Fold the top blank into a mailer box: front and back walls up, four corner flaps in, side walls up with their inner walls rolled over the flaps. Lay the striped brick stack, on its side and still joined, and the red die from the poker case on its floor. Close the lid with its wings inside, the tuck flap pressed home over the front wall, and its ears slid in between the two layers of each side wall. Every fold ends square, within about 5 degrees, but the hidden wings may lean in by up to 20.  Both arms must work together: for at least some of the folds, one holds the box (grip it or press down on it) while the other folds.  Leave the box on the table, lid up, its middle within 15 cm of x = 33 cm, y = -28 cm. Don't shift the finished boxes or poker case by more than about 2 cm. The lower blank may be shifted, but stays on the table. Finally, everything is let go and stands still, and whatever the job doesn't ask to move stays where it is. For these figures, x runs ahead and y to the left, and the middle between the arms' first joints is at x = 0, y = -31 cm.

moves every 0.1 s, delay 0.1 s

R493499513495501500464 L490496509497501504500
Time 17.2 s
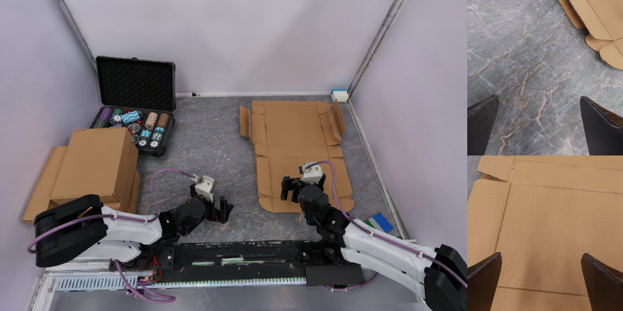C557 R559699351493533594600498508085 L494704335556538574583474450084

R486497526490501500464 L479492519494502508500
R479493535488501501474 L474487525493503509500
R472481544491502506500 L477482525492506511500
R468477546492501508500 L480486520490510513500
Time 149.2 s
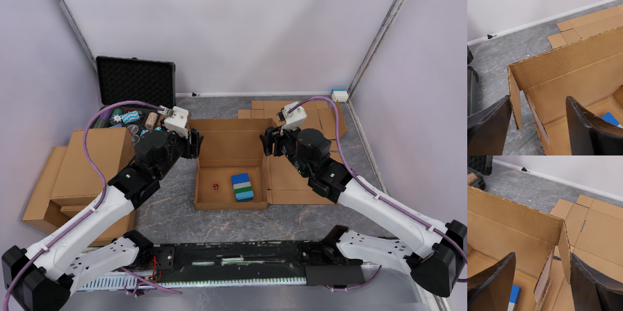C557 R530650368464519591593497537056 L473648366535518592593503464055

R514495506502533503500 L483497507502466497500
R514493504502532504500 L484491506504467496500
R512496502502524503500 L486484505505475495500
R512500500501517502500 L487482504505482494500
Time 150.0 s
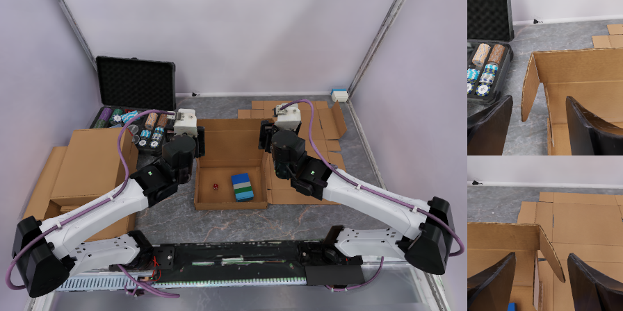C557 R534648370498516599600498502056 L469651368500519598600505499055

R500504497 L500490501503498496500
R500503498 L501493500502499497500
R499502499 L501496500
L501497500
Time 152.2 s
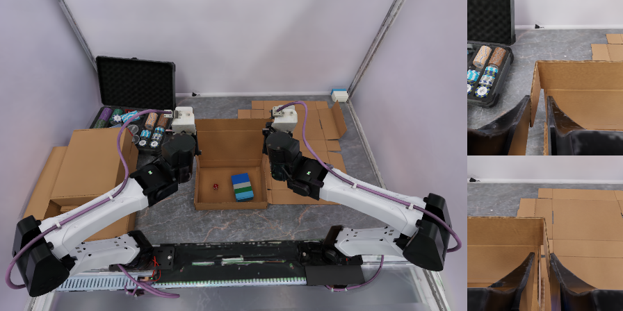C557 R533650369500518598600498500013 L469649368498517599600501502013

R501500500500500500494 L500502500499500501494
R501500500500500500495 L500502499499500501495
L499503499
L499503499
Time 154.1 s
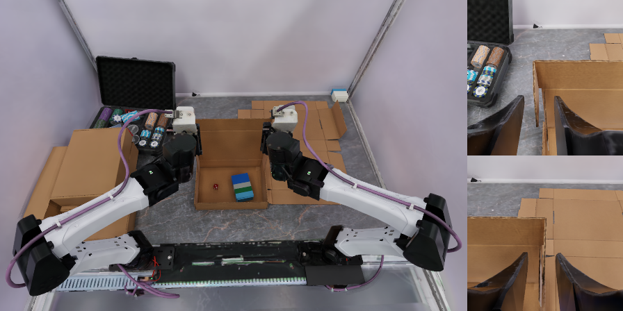C557 R532650369500518598600499501030 L469648368498517599600501502030

L498503500
L499503500
L499502500
hold
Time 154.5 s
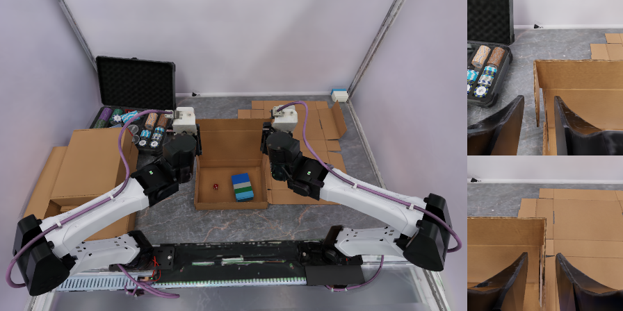C557 R532650369499518598600499501030 L469649368498517599600501502030

hold
R500499487 L500498485
R500496474 L500496470
R501496467 L499495461
R506500465499503498500 L498499456498501501500
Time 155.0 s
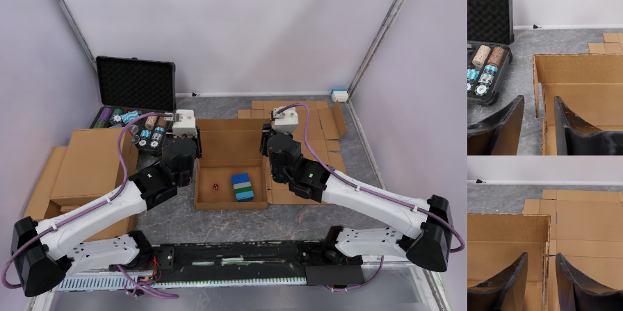C557 R531647366497516599600500503030 L470647364500516599600501500030

R512506469498505497500 L495506456495501503500
R513510478497506496500 L494510466495500504500
R518513483497505496500 L498519468492504506500
R522516486497504497500 L501525470491508506500
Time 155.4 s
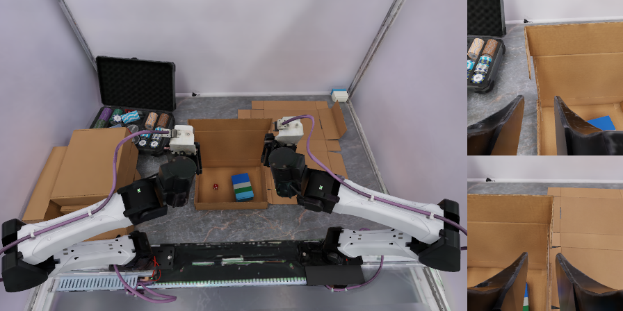C557 R531645357495516599600502505030 L472646351506517598600500494030

R519516489498502497500 L502523475492508505500
R520517494497497499500 L505529476491509505500
R522520499495491501500 L509536477491510506500
R521522501494488502500 L513541476490512506500
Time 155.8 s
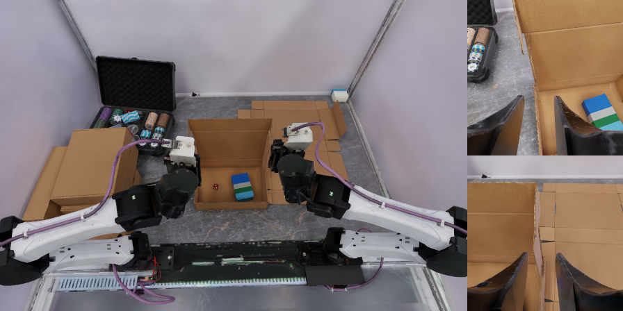C557 R537648354494517598600503505030 L474651344513522597599502486030

R522522504494484504494 L516543473490514506494
R516524504494480504494 L516542473489514505494
R512527505493479503488 L516538474490514504488
R504525507493476504488 L516540473489514504488
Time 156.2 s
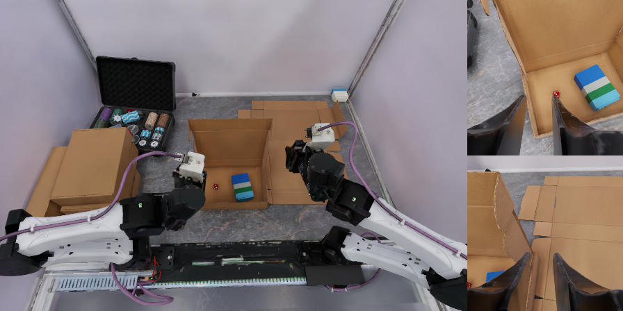C557 R547651355487519597599510512025 L478661338522529593597505475025

R495523510493473505488 L517541472489514504488
R491521510494473505491 L516539473490514504491
R484521515494472506493 L518541473490514504493
R478517519495470508495 L519541474489514504494
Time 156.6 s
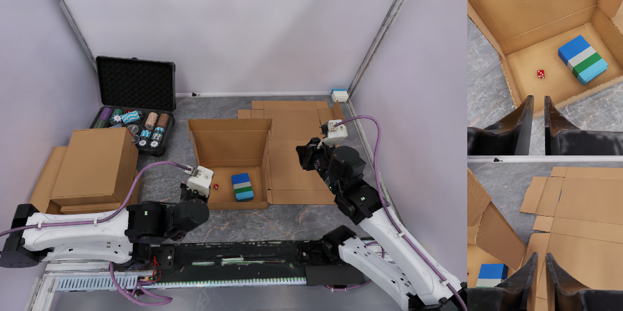C557 R555657360474523594596517523010 L482671331534538586592506461010

R478513521497473508500 L521536476490513502495
R479512525498473509500 L524537479489514501500
R479509527499473510500 L526539482489515501500
R482503527501476510500 L525537485490515500500
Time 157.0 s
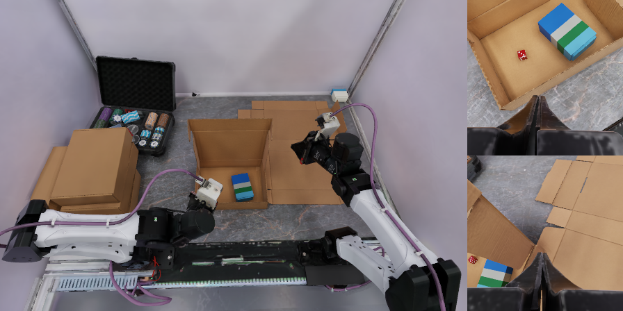C557 R552666368452530583587527540000 L487685324542548577585508449000

R483500530502476510500 L527535488491515500500
R483491533505476510500 L529535492491514499504
R486486534506478510500 L529532493492513499500
R485488533505477511500 L529533495494510498500
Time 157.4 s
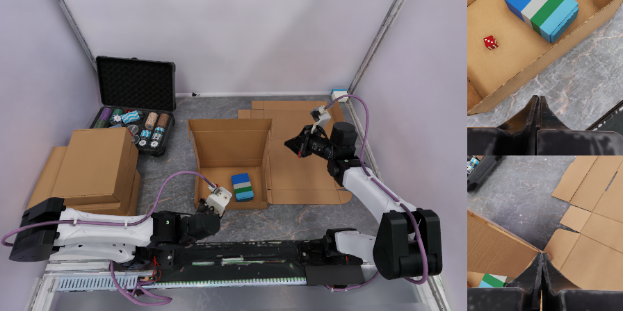C557 R548673377435530570575539553000 L492698322549556567578506438000

R483491529503475511500 L530530497496507496500
R475491524502473513500 L527525509498505495500
R469492518500472513500 L522519521499503494500
R461490508499473513500 L517506519500502493500
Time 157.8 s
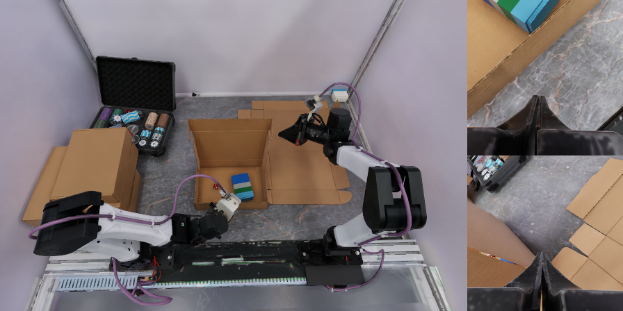C557 R544675387420523555559547566000 L497710322550561562575506434000

R458488503498475512500 L516497510500503493500
R458488498498478511500 L514494500500504494500
R470489496498484508500 L510496498499503496500
R477492498498491506500 L506499498499503498500
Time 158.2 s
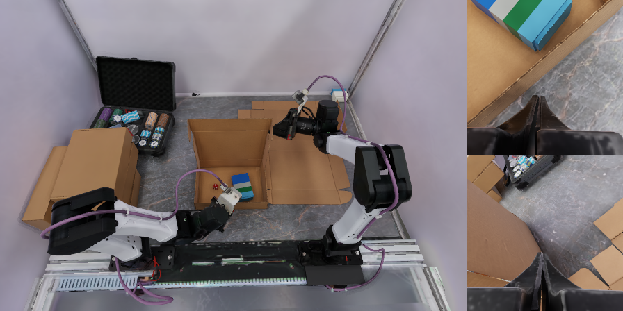C557 R533674389408516537539553575000 L500710327553558563575503434000

R481493500498495504500 L505500498
R480494502499496503500 L504500498
R481496503499497502500 L502501498
R485497505
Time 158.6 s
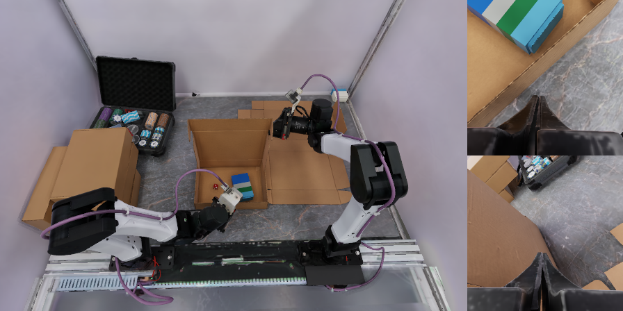C557 R527672388406513532533554577000 L501710326555557561574501432000

R487498506
R488498507
R487499507
R488499507
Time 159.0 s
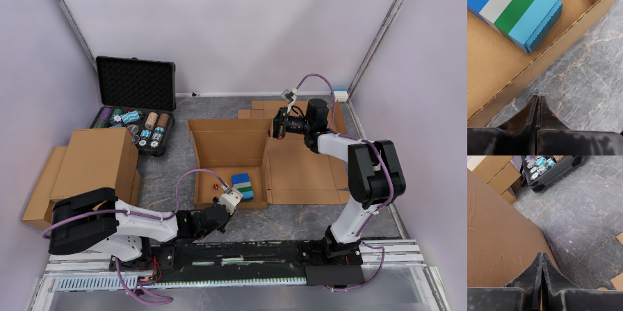C557 R524672388406512531532554578000 L501710326555557560573501432000

R491499507
R494499507
R496499506
R497499506
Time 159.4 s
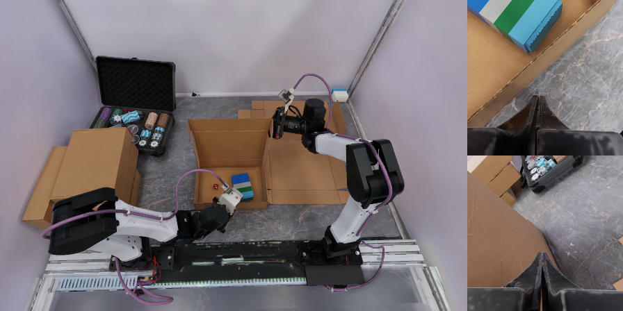C557 R522672388406512531532554578000 L501710326555557560573501432000

R496499505
R497499504
R498500502
hold
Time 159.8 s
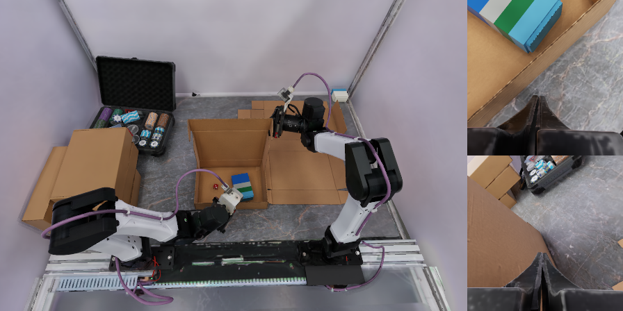C557 R522672389406512531532555577000 L501710326555557560573501432000

hold
hold
hold
R500498485497501492500 L500499506
R499496470495501485500 L501499511
